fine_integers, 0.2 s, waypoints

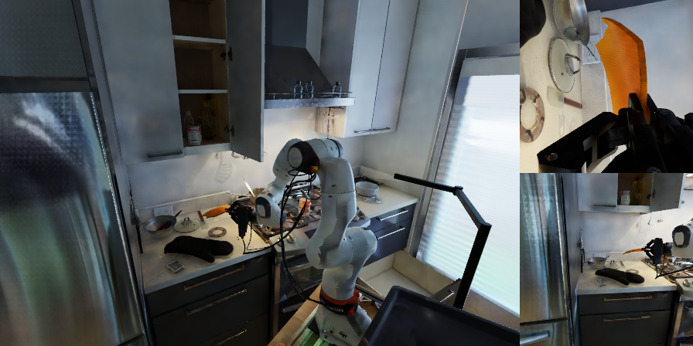R 670 -62 235, 97 18 -15, 17 -15 97, 7. Camera -274 707 870, 64 -70 -33, -74 -68 0
66965,-6207,23452,13667,13786,13814,708

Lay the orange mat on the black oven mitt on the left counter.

71156,1197,22598,13515,15051,14319,39
